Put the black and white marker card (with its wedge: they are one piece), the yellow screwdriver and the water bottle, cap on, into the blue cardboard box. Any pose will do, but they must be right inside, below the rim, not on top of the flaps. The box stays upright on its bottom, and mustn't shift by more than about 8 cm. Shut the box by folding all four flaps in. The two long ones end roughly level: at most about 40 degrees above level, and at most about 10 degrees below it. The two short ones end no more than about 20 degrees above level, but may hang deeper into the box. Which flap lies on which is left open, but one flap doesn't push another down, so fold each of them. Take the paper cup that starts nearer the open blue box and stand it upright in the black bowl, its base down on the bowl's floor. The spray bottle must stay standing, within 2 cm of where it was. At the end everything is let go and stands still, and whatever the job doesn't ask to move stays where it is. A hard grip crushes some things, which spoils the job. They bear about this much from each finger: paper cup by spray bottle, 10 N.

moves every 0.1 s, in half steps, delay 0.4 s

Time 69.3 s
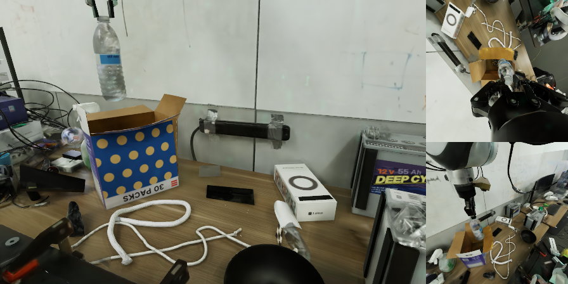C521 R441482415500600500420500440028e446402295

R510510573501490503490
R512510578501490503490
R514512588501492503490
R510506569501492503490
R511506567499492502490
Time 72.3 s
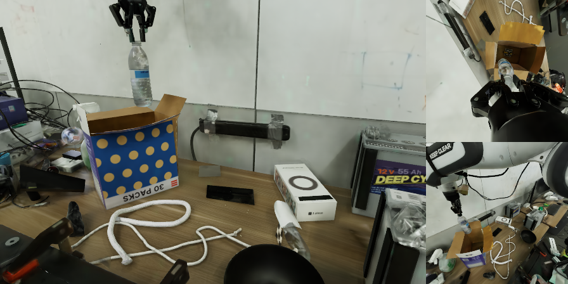C521 R447495455500600500425500434028e448425334

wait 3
R501518498
R501536498
R502562501
R502582505
R504586506
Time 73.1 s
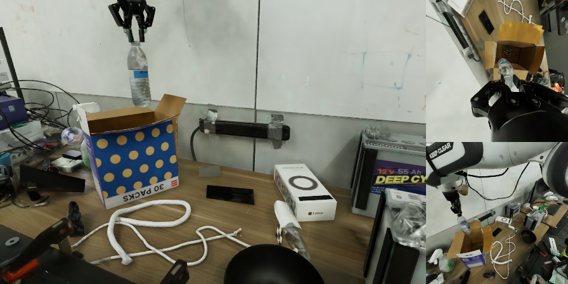C521 R447495455500600500425500434028e448425334

R502592505
R502592505
R502578505
R502580505
R502584505
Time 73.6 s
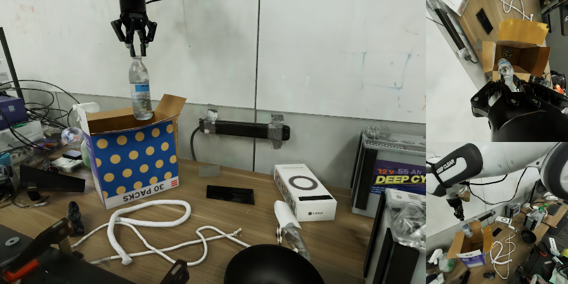C521 R447507454499600498425498434028e449426335

R501574507505500498490
R501580507
R503584508
R503576508
R506582507
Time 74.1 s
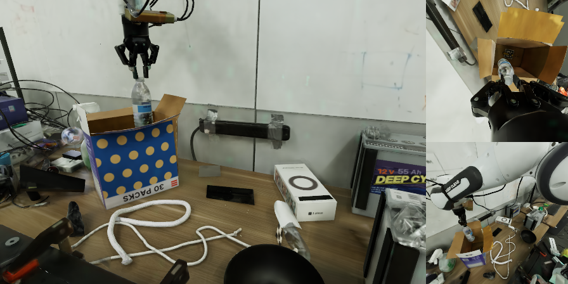C521 R447524454499600498425498434028e449429337

R505584509505500498490
R505576509505500498490
R505574509506500496490
R505566509506500496490
R505556509504500495490
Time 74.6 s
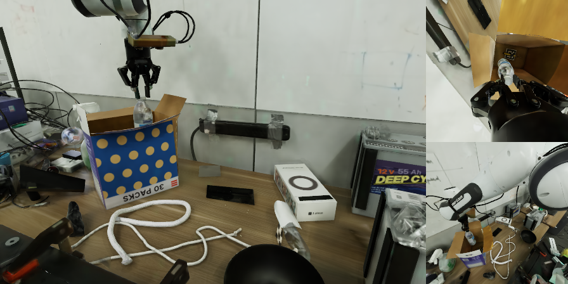C521 R446539453498600498425498434028e449433341

R506546510504500495490
R506538510504500495490
R507530512506500496490
R507524512506500496490
R507520512504500495490
